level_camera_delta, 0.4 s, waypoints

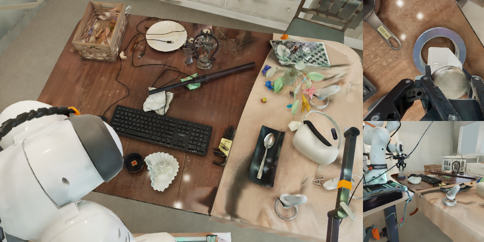R -386 959 318, 0 100 0, -78 0 -63, 44. Camera 1065, 0 89 45, 100 0 0

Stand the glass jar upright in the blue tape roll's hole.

R498516499500500500460
